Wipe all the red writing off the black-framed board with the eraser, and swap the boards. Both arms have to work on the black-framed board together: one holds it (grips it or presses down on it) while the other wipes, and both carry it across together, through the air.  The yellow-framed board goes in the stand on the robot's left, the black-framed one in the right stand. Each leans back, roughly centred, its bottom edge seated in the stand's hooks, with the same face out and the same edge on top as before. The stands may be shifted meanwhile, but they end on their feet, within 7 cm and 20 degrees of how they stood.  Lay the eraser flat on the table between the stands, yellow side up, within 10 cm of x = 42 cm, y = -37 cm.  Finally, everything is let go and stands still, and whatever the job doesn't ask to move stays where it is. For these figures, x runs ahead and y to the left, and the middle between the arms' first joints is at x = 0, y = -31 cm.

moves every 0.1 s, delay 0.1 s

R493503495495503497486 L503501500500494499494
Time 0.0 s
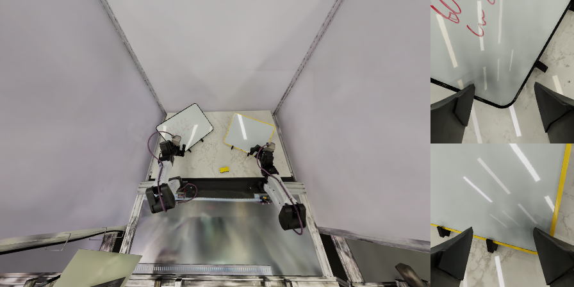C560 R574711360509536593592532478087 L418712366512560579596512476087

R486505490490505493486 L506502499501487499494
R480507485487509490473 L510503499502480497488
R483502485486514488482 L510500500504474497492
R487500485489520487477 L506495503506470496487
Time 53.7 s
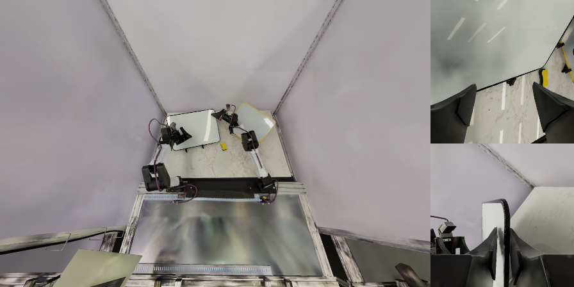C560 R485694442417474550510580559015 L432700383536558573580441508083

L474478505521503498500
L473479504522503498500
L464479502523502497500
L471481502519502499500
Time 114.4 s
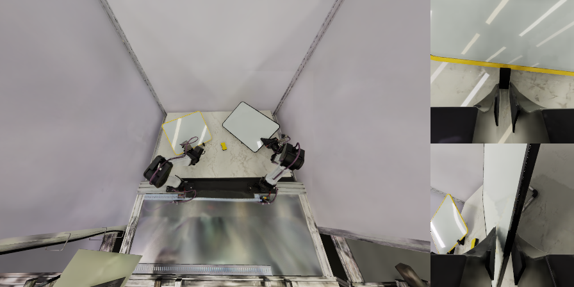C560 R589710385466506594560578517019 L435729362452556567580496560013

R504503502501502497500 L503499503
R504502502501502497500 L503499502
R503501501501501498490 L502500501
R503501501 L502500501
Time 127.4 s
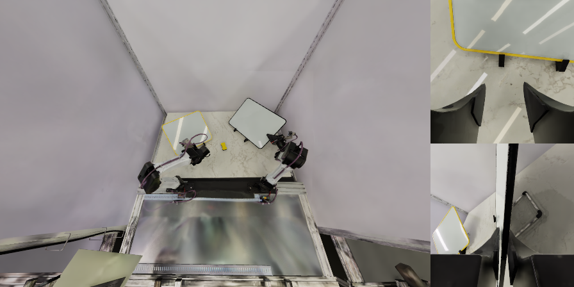C560 R599702390469496595560577523009 L443706353452555568579494561055

R508505504499501497500
R508505504499501497500
R506505503499501498500
R505504501
R504504500
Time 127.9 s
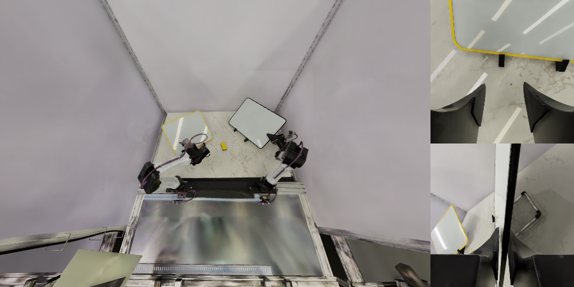C560 R600702391468496595561576523010 L443706353452555568579494561055

R503503500
R503502500
R502501500
R502501500
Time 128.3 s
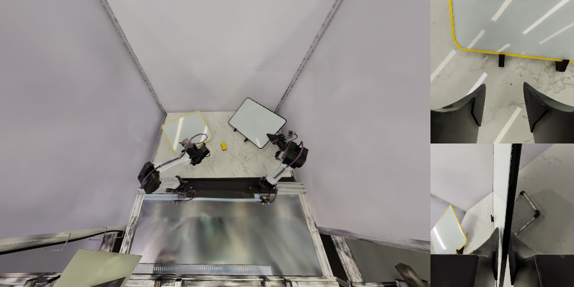C560 R601703391469497595561576523011 L443706353452555568579494561055

hold
hold
R503502503499502498507
R505503505499502497500
R506505505498503496508
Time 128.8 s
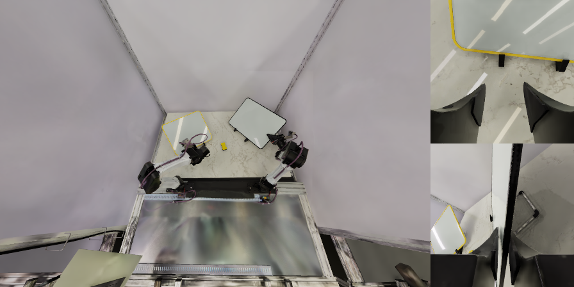C560 R601704391470498595563575521013 L443706353452555568579494561055

R504504505499503497500
R502504501499505498507
R500504498500507498500
R498505495500508499500
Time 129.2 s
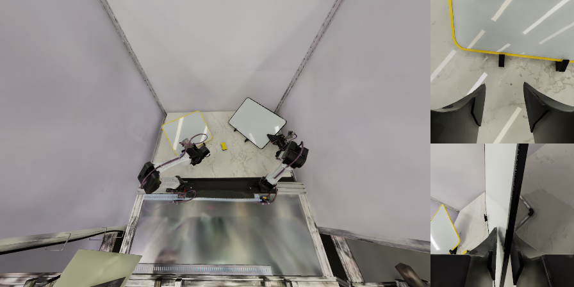C560 R602706391471501596565573519016 L443706353452555568579494561055

R497506492500510500500
R498506491500511500507
R498507490499512500500
R499506491499512500500
